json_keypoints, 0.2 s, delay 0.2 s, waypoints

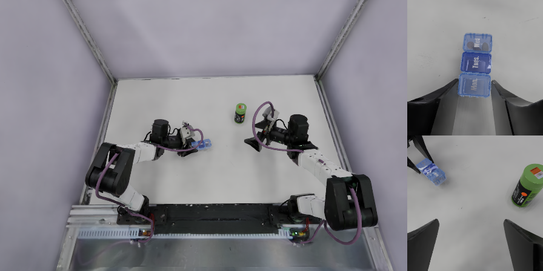R 304 -147 145, 51 82 -26, 84 -54 -6, 87. L 293 94 58, 26 -87 -42, -96 -28 0, 40. Camera -169 19 955, 50 4 -87, 0 -100 -4
{"right": {"points": [243.2, -246.0, 176.2, 259.2, -118.7, 148.3, 348.7, -176.1, 141.4]}, "left": {"points": [261.8, 198.8, 108.6, 263.7, 85.8, 58.1, 321.7, 103.0, 58.1]}}

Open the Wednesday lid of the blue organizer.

{"right": {"points": [263.0, -203.6, 134.4, 231.0, -77.6, 116.2, 336.0, -96.3, 114.1]}, "left": {"points": [261.4, 186.1, 120.5, 254.7, 76.9, 70.2, 274.7, 77.7, 69.9]}}
